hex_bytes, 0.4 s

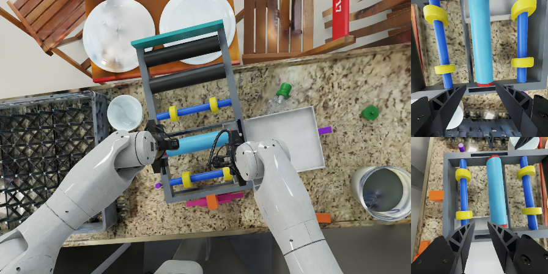R -31 921 -60, -33 94 -5, -16 -1 99, 26. L -239 938 -28, 5 100 1, 13 0 -99, 69. Camera 1101, -12 99 0, 99 12 0

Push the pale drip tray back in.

2C888E62F80076E7E6B4EBF583E8D0810861742378
